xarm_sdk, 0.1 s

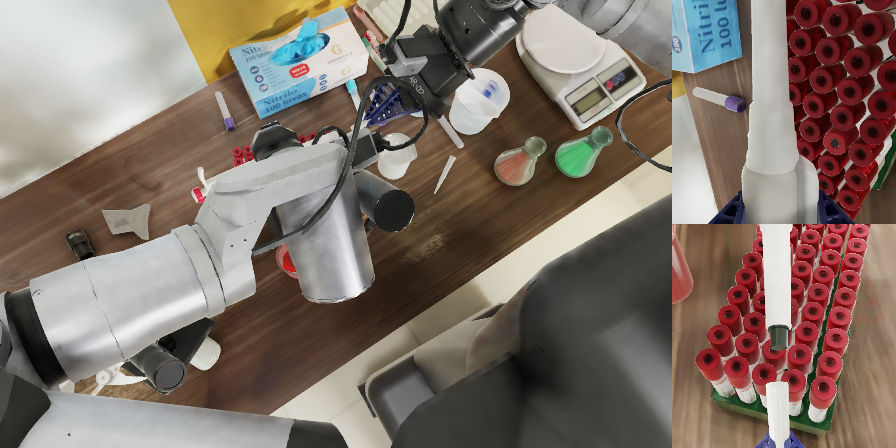R 371 35 128, -1 79 -62, 100 1 0, 6. L 365 190 152, 56 -6 -83, -82 8 -56, 33. Camera 109 235 759, 23 -13 -97, -48 -88 0
right.set_servo_cartesian([370.7, 35.1, 127.9, -179.6, -51.8, 90.0])
right.set_gripper_position(48)
left.set_servo_cartesian([364.8, 189.7, 151.7, -145.7, -0.4, -95.7])
left.set_gripper_position(270)

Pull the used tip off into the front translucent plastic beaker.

right.set_servo_cartesian([371.7, 36.3, 130.2, -179.9, -51.9, 90.3])
right.set_gripper_position(0)
left.set_servo_cartesian([365.0, 189.9, 151.7, -145.6, -0.4, -95.7])
left.set_gripper_position(0)
